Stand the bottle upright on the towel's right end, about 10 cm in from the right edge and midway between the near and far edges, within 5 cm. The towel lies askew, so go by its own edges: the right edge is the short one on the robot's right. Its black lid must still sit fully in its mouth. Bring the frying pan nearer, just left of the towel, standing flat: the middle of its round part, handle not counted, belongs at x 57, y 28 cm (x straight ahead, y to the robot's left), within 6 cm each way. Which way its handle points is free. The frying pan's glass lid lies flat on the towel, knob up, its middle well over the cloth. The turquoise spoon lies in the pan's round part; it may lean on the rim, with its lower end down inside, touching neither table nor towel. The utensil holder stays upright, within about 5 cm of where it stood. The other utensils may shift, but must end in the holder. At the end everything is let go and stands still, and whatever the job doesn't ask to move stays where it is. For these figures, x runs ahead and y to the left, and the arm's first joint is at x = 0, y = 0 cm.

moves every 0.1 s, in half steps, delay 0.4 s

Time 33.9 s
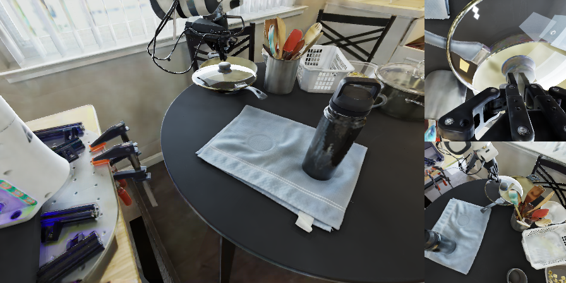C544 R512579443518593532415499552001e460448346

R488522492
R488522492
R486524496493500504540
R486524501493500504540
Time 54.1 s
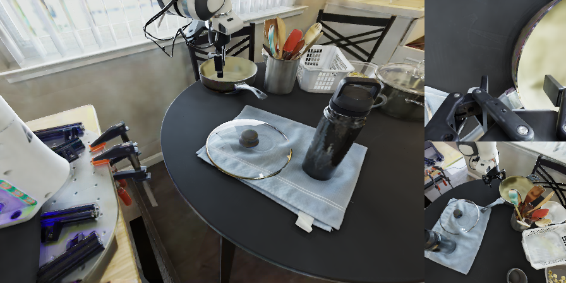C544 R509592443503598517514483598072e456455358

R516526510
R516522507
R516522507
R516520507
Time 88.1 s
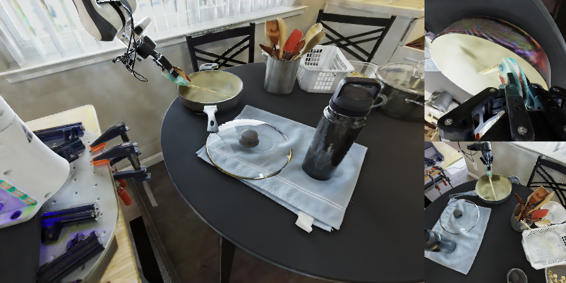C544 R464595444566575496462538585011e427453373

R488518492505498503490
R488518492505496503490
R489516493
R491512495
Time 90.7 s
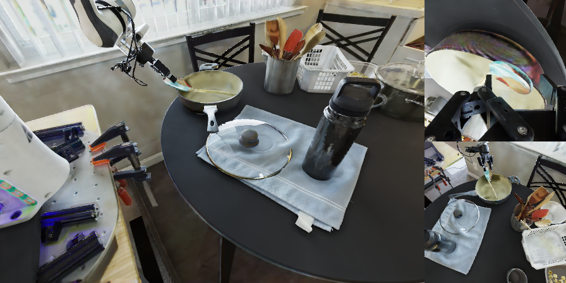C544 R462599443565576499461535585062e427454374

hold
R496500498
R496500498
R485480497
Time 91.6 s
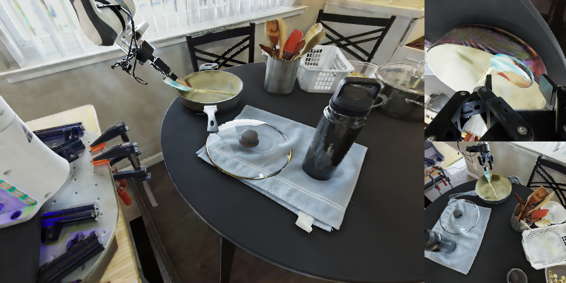C544 R461597444566575499462535586062e426452373

R469352481
R478352479
R489398480
R496442480
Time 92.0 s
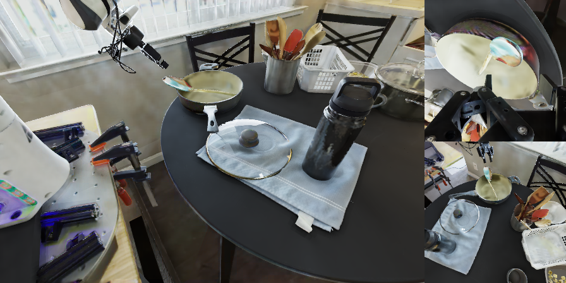C544 R453581445566575499462535586062e422444366

R502484480
R503506485
R504510489
R503508495
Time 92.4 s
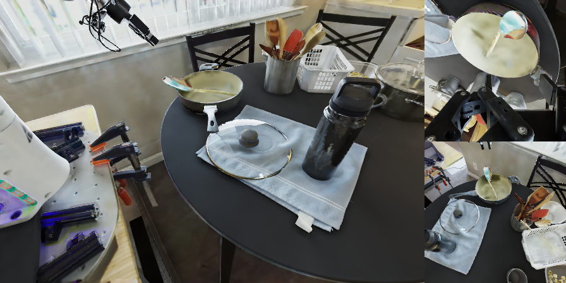C544 R450562445566575500462534586062e418435357

R502504499
R500504500
R497502503
R495502504
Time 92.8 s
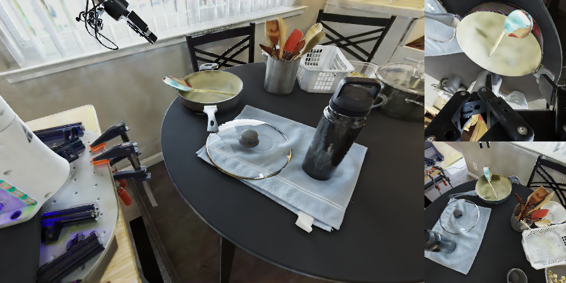C544 R451562443566575499462535585062e418433355

R495502504
R498502504
hold
hold
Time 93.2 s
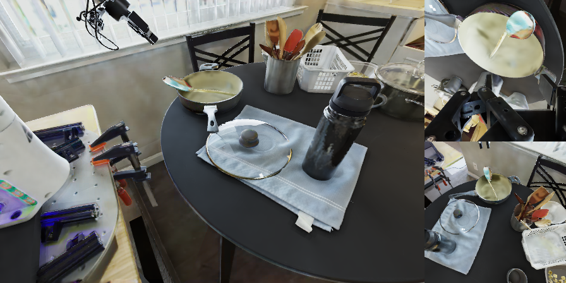C544 R451562442566575498462536585062e418433355

hold
hold
hold
hold
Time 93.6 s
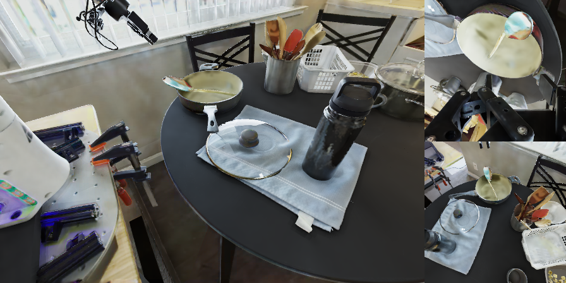C544 R451562443565576498461535585062e418433355

hold
hold
hold
hold
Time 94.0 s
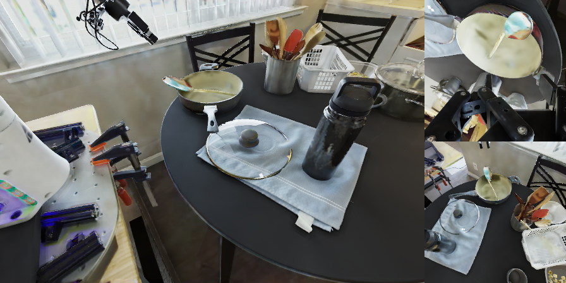C544 R451562443565576499461535585062e418433355

hold
hold
hold
hold
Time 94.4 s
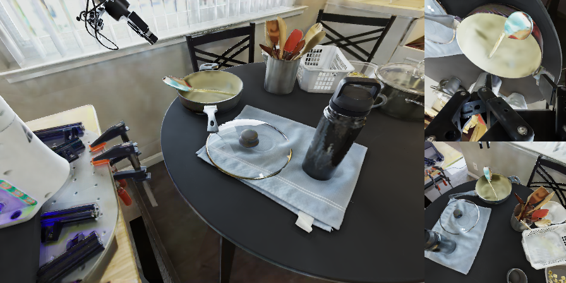C544 R451562443565576499461535585062e418433355

hold
hold
hold
hold
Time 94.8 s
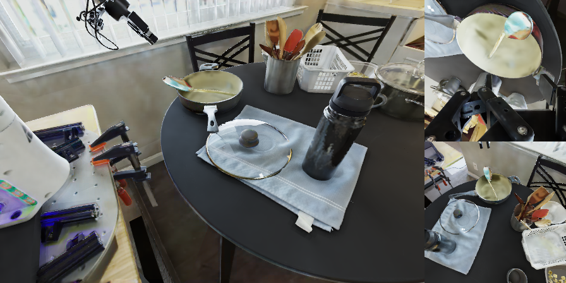C544 R451562443565576499461535585062e418433355

done
